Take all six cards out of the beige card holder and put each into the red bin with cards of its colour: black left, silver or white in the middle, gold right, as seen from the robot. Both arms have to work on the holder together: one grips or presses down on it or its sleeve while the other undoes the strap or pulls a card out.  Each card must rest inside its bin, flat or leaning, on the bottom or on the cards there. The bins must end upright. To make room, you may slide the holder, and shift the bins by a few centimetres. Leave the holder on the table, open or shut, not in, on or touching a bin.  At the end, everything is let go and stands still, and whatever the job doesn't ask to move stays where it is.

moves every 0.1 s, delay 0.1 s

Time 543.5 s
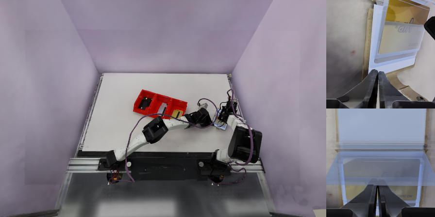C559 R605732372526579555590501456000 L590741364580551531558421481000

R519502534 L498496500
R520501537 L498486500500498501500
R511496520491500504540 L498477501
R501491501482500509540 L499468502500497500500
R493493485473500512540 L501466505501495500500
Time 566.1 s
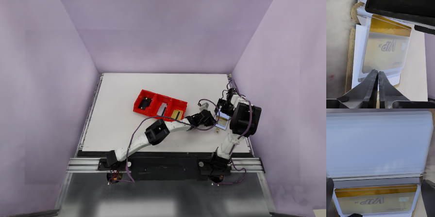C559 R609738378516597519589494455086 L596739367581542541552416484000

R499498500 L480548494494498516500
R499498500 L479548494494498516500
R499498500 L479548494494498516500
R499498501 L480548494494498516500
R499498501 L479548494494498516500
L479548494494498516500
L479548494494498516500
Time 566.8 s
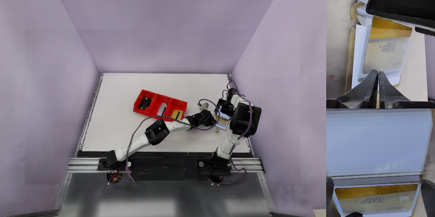C559 R609738377516597518589494455086 L596739367581542541552416484000

L479548494494498516500
L480548494494498516500
L479548494494498516500
L479548494494498516500
L479548494494498516500
R500501501 L479548494494498516500
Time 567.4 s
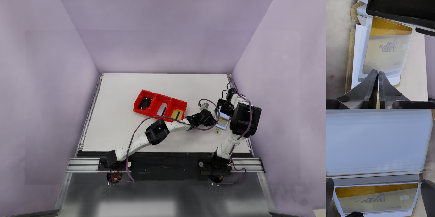C559 R609738377517597518589493455086 L596739367581542541552416484000

R500501502 L479548494494498516500
R500502503 L479548495494498516500
R500502504 L479548495494498516500
R500502504 L479548494494498516500
R500502504 L480548494494498516500
R500502504 L479548494494498516500
R500502504 L479548494494498516500
R500502504 L479548495494498516500
R500502504 L479548495494498516500
R500502504 L480548494494498516500
R500502504 L479548494494498516500
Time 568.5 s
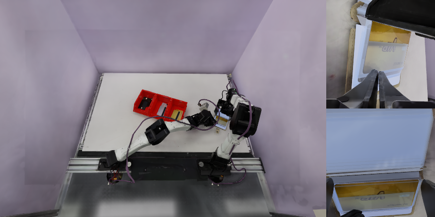C559 R609738376517597517589493455086 L596739367581542541552416484000

R500502504 L479548495494498516500
R500501503 L479548495494498516500
R500501503 L479548494494498516500
R499500503 L480548494494498516500
R499501502 L479548494494498516500
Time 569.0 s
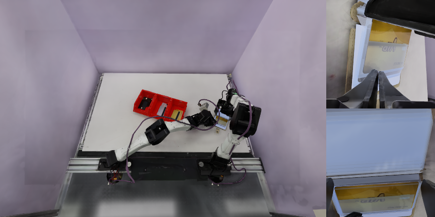C559 R609738377517597518589493454086 L596739367581542541552416484000

L479548495494498516500
L479548495494498516500
R499501500499500501500 L479548494494498516500
R499502499 L480548494494498516500
R499502499 L479548495494498516500
R499502499 L479548495494498516500
R499502499 L479548495494498516500
R499502499 L479548494494498516500
L480548494494498516500
L479548494494498516500
L479548495494498516500
L480548494494498516500
L480548494494498516500
L479548495494498516500
L479548495494498516500
R501500499 L479548495494498516500
L479548494494498516500
L480548494494498516500
L480548494494498516500
R506500496 L479548494494498516500
R508500495 L479548495494498516500
R509500495 L479548495494498516500
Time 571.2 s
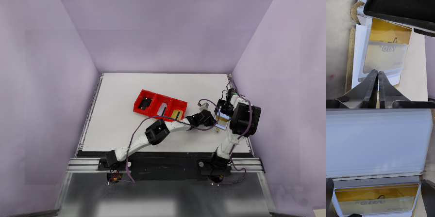C559 R609739377517597518589493455086 L596739367581542541552416484000

R507500495 L480548494494498516500
R508500495 L480548494494498516500
R508501495 L479548494494498516500
R508500495 L479548495494498516500
R508500495 L479548495494498516500
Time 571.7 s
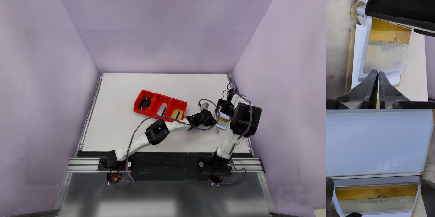C559 R609739377515597518589494455086 L596739367581542541552416484000

R508500495500501500500 L480548494494498516500
R509500494 L479548495494498516500
R509500494 L479548495494498516500
R509500494500501500500 L479548495494498516500
R509500494 L480548494494498516500
R509500493500501500500 L480548494494498516500
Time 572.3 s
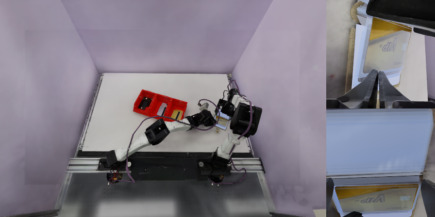C559 R609738377513597518589497455086 L596739367581542541552416484000

R509500493 L479548495494498516500
R509500493500501500500 L480548495494498516500
R509500493500502500500 L479548495494498516500
R509500493 L480548494494498516500
R509500493 L480548495494498516500
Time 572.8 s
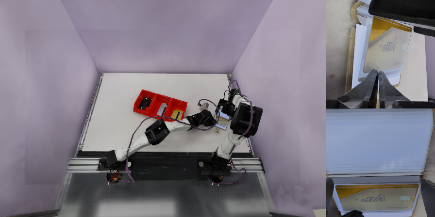C559 R609738377511598519589499454086 L596739367581542541552416484000

R509500492 L479548495494498516500
R509500493 L480548495494498516500
R509500492 L480548495494498516500
R509500492 L480548495494498516500
R510500492 L480547495494498515500
R510500492 L480547495494498515500
R510500492 L480547495494498515500
R510501492 L479548495494498516500
R510501492 L480548494494498516500
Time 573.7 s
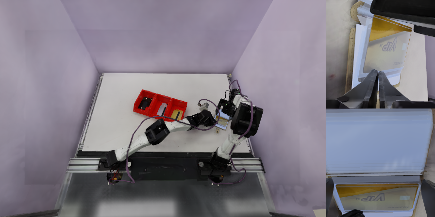C559 R609738377510598520589501454086 L596739367581542541552416484000

R510501492 L480548495494498516500
R511501491 L480548495494498516500
R511501491 L479548495494498516500
R511501491 L480548495494498516500
R511501491499501497500 L480547495494498515500
R511501491499501497500 L480548495494498516500
R511501491499501497500 L480548495494498516500
R512501491499501497500 L480548495494498516500
R512501491499501496500 L480547495494498515500
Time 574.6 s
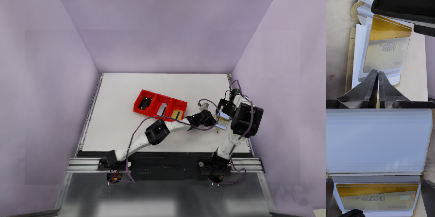C559 R610738377509598520589502454086 L596739367581542541552416484000

R512501491499501496500 L480547495494498515500
R512501491499500496500 L480547495494498515500
R512501491499500496500 L480548495494498516500
R511501491498500495500 L480548495494498516500
R511500491498501494500 L480548495494498516500
R511500491497501493500 L480548495494498516500
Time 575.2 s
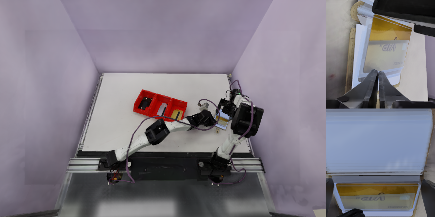C559 R610738377508598521589502454086 L596739367581542541552416484000

R511499491497501492500 L480547495494498515500
R511499491496501491500 L480547495494498515500
R512498491496501490500 L480547495494498515500
R511498491496501490500 L479548495494498516500
R509497492496501490500 L480548495494498516500
R508497492496501492500 L480548495494498516500
R508497493497501493500 L480548495494498516500
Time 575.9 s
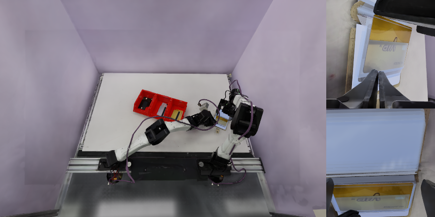C559 R611738376512597519589498454086 L596739367581542541552416484000

R508497492497501493500 L480547495494498515500
R508497492497501493500 L480547495494498515500
R508497493497501494500 L480548495494498516500
R508497493497501494500 L480548495494498516500
R508498493497501495500 L480548495494498516500
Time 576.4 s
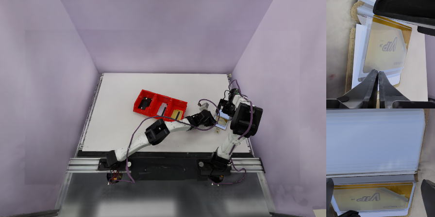C559 R611738376514597518589496454086 L596739367581542541552416484000

R508498493497501495500 L480547495494498515500
R507498493498501496500 L480547495494498515500
R507498493498501496500 L480547495494498515500
R506498493498501496500 L480548495494498516500
R504499494498501498500 L480548495494498516500
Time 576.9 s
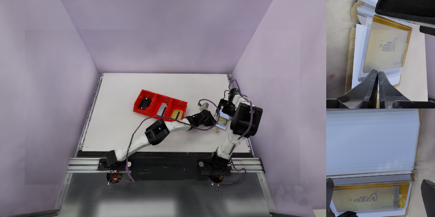C559 R612737376517597518588493453086 L596739367581542541552416484000

R501499495 L480548495494498516500
R497500497 L480548495494498516500
R496500498 L480547495494498515500
R495500499500499503500 L480547495494498515500
R495498499501499502500 L480547495494498515500
R495496500502499502500 L480548495494498516500
R495494500503499502500 L480548495494498516500
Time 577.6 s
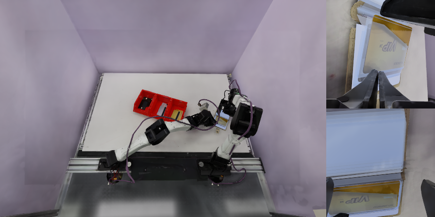C559 R614737375521596516587489453086 L596739367581542541552416484000

R495493500503499502500 L480548495494498516500
R494495502 L480548495494498516500
R494497504 L480547495494498515500
R496496512504499500500 L480547495494498515500
R496496514505499500500 L480547495494498515500
